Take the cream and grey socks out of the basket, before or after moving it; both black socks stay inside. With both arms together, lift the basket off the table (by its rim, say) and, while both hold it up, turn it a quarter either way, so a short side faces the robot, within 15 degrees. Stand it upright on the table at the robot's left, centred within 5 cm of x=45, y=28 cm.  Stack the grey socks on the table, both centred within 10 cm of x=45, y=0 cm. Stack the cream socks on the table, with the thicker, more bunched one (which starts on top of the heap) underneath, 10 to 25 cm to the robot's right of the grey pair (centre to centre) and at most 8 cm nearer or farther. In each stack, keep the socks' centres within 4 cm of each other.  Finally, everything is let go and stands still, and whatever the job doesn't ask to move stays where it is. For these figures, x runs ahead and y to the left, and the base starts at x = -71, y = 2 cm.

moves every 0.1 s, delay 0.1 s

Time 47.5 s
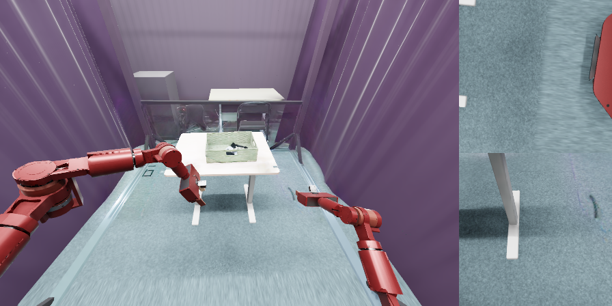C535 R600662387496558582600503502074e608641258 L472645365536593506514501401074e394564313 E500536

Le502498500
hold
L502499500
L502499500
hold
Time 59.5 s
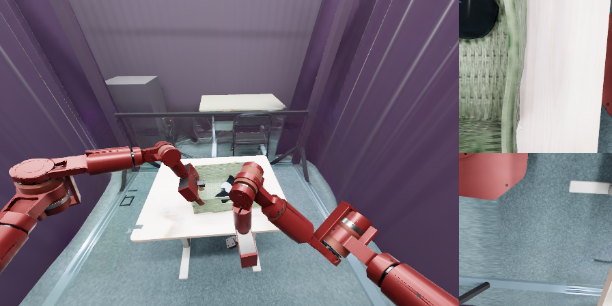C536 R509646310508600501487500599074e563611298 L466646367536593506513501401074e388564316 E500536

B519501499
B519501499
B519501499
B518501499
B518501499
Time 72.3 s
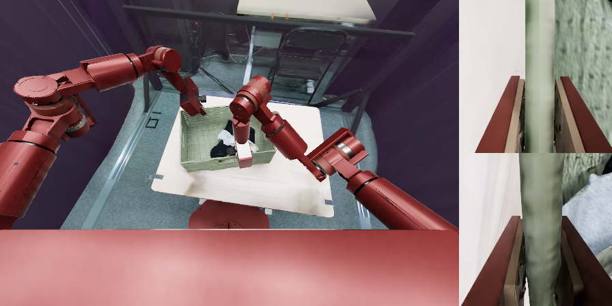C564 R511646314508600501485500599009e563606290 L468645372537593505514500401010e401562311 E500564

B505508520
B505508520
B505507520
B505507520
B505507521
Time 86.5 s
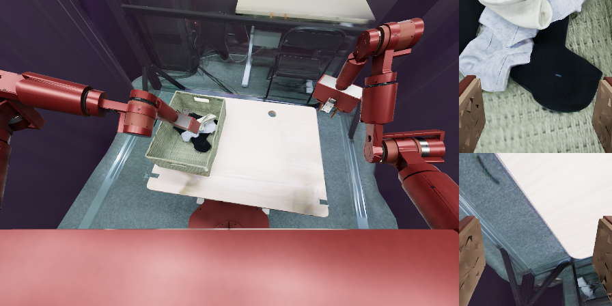C564 R602629357523597510427511567046e608602298 L460640346514593535592501462046e382553311 E500564

B494488479
B494488480
B494488480
B494489480
B494489480
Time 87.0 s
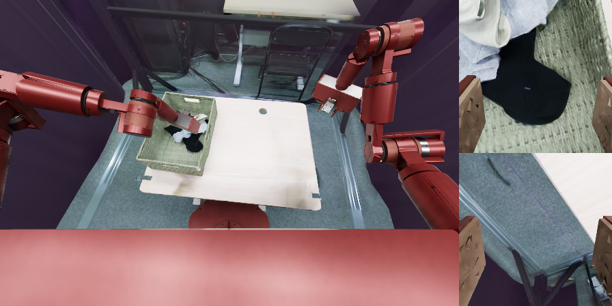C564 R605631361523597510427511568046e612603302 L463642351514593535592501461046e385554316 E500564

B494489479
B493488479
B493488479
B494488479
B494488480
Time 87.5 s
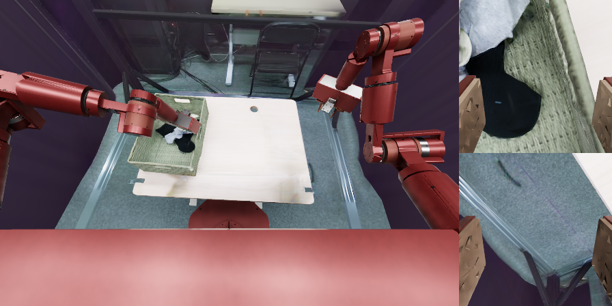C565 R598623356523597510427511567046e605595298 L456634345514593535593501462046e378546310 E500564

B494488480
B494488480
B494488479
B494488479
B494488479
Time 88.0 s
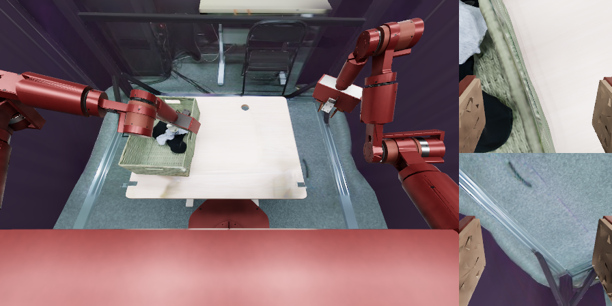C564 R601627357523597510427511567046e608599299 L459638347514593535592501462046e381550312 E500564

B494488479
B494488479
B494488480
B494489480
B494489480
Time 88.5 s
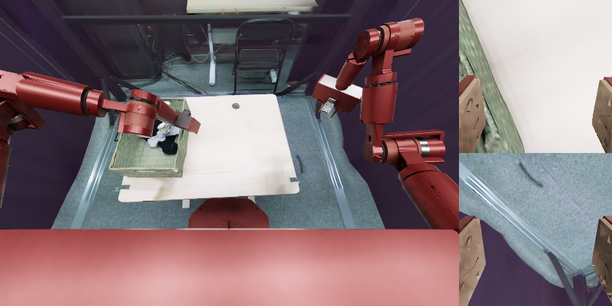C564 R604626352523597510427511568046e610599293 L462638342514593535592501461046e383550308 E500564

B494489480
B494488479
B494488479
B494488479
B494488479
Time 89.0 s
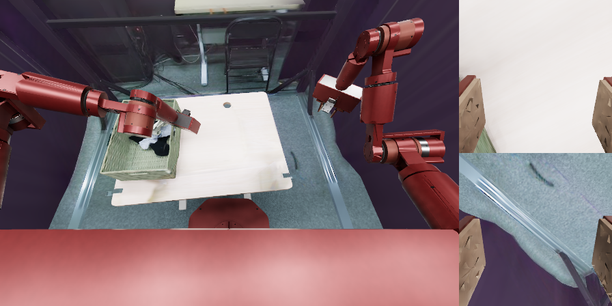C565 R604630357523597510427511567046e611603298 L462642346514593535592501462046e384554311 E500564

B494488480
B494488480
B494488480
B494488479
B494488479
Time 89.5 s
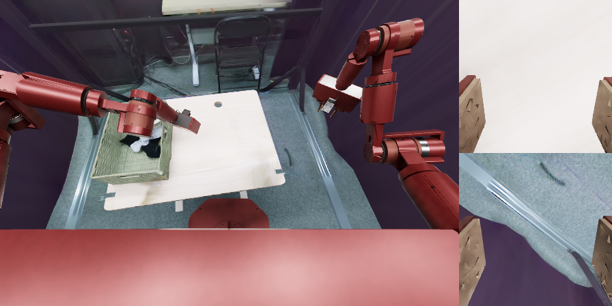C564 R606628356523597510428511568046e612600297 L464639347514593535592501461046e385551312 E500564

B494488479
B494488479
B495491485
B497494491
hold
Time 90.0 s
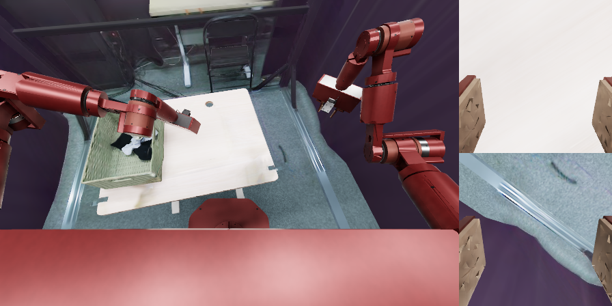C564 R604628355523597510427511568046e611601296 L462639344514593535592501461046e384552309 E500564

hold
hold
hold
L497500501e498500500
L488499506499500501500e491500497
L475496511e481499494
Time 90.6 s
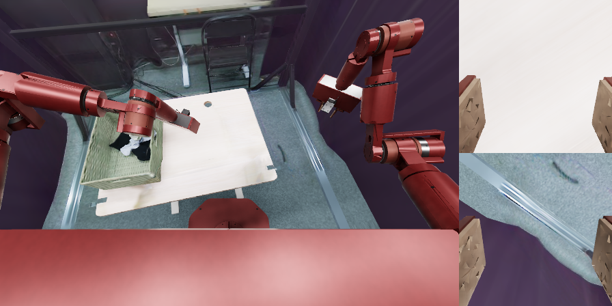C564 R604628355523597510427511567046e611601296 L461639345514593534592501461046e382552309 E500564

L464494515499501501500e471499490
L454492518499501502500e465499486
L446491517498500502500e461499482
L441489516498501501500e457499477
L437488513499501500500e456500472
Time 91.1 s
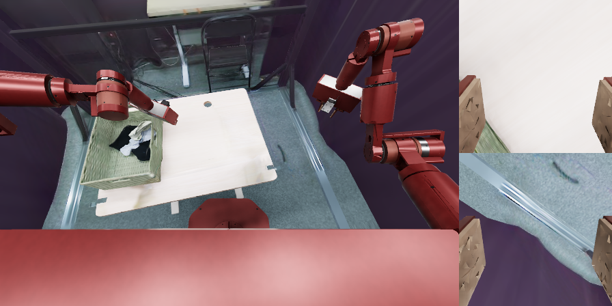C564 R604628355523597510427511567046e611601296 L438635353512594531591503458046e365551301 E500564

L436488510499501499500e456500468
L438488506500502498500e460500466
L441488502501502498500e464501465
L445488500501501498500e469502466
L453490498501501498500e475502470
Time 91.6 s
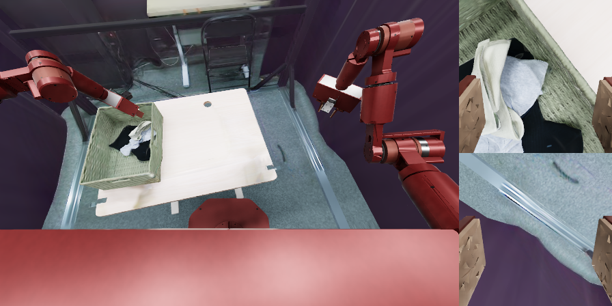C564 R604628355523597510427511567046e611601296 L402628357515594531588501453046e343551284 E500564

L462492496501501498500e480502474
L472494496e486502481
L483497498501500500500e492501489
L494499499e497500496
hold
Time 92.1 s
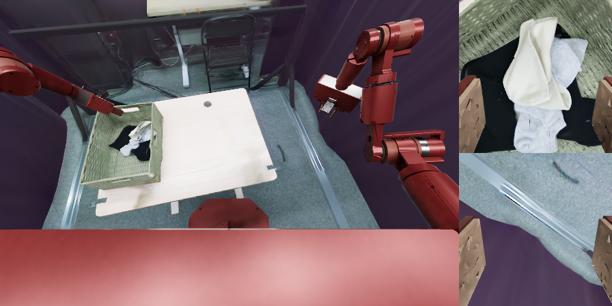C564 R604628355523597510427511567046e611601296 L389625356517593532588501452046e336552274 E500564

hold
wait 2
L502507503499501498500e502503503
L507521509497503495500e507510510
L511538516495504491500e513519517
L512550520496504489500e516526520
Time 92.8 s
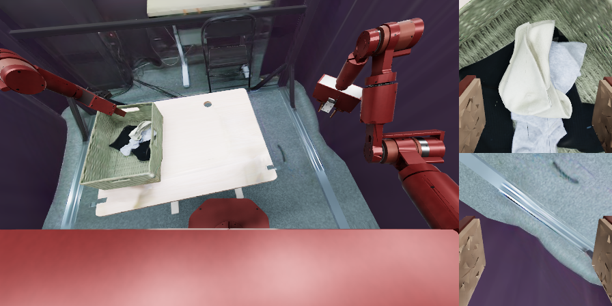C564 R604628355523597510427511567046e611601296 L391631359523593529586495449046e338555276 E500564

L512552520498502489500e518530518
L509546516499500490500e516528514
L505532510499499494500e511519508
L502513503e505508504
L501502500
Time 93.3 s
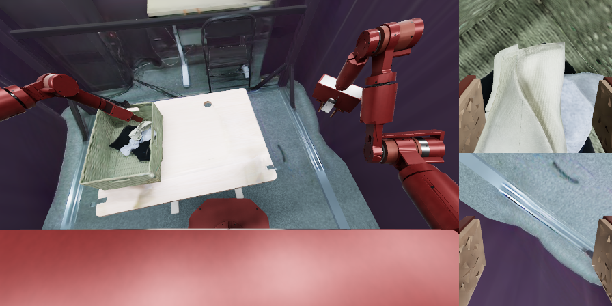C564 R604628355523597510427511567046e611601296 L395652367538589526582480447046e345567283 E500564

hold
hold
hold
L501506501501500499520
L502512502502500499520
L501512502
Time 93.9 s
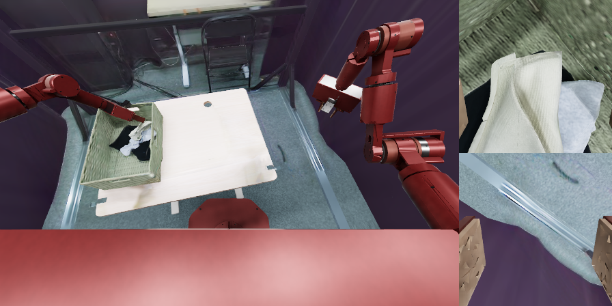C564 R604628355523597510427511567046e611601296 L396653368539588528582480446066e345568283 E500564

L501512502502500499500
L502514502503499498500
L501511501
L501510501
L501511501501500499500
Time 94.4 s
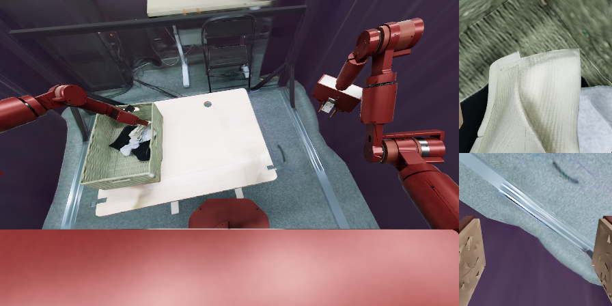C564 R604628355523597510427511567046e611601296 L396659369540586531582480447066e346571283 E500564

L501510500
L500509500
L501509500
L501509500
L500506500
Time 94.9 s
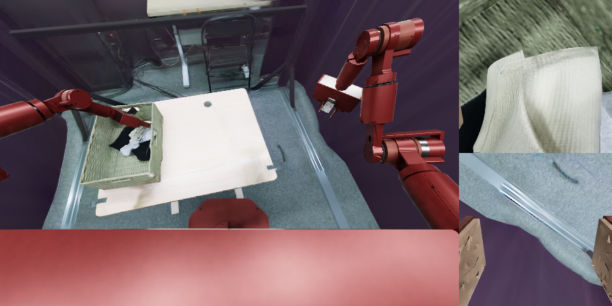C564 R604628355523597510427511567046e611601296 L397664369541586531582480446066e347574283 E500564

L500505499
L500505500
L500505500
L500505500
L500503500501500500494
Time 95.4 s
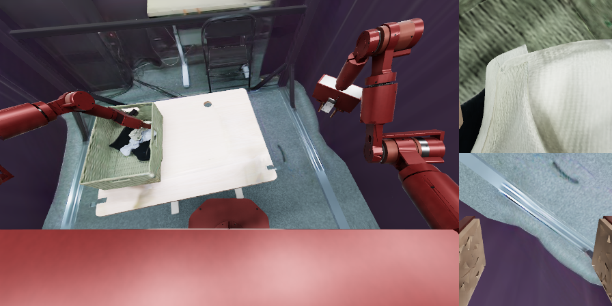C564 R604628355523597510427511567046e611601296 L396667369541586531582480446066e348575284 E500564

L501500500501500500494
L500500499500500500489
L499501500500500500489
L500501500500500500489
L501500499500500500489
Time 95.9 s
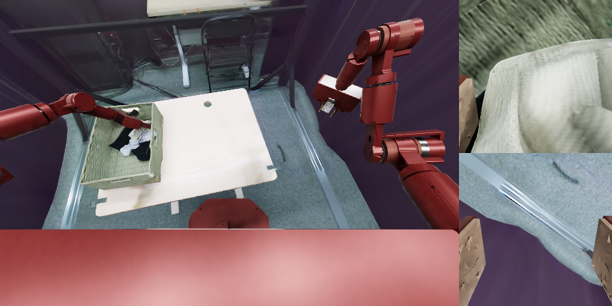C564 R604628355523597510427511567046e611601296 L397667369541585532582481446051e348576284 E500564

L500500500500500500489
L500500500500500500494
L499500500500500500494
L500497500500500500494
L501494500500500500504
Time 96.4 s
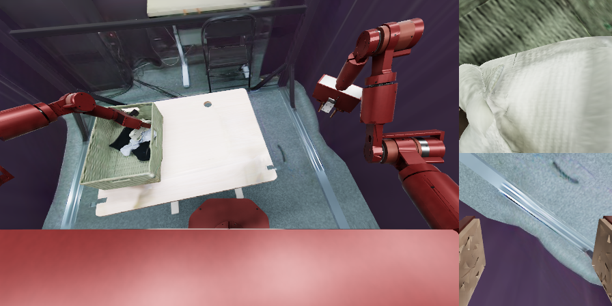C564 R604628355523597510427511567046e611601296 L397667369541585532582481446048e348575283 E500564

L500490500
L500487500
L499491500
L499497500
hold
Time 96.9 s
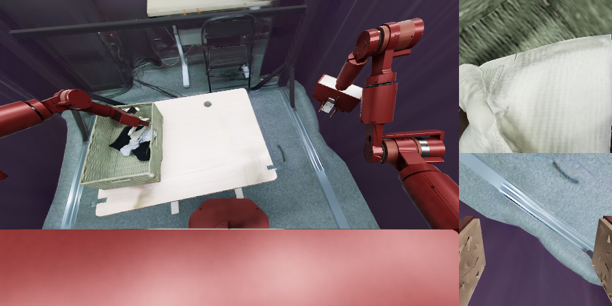C564 R604628355523597510427511567046e611601296 L397662369541585532582481446048e346573283 E500564

hold
hold
hold
hold
hold
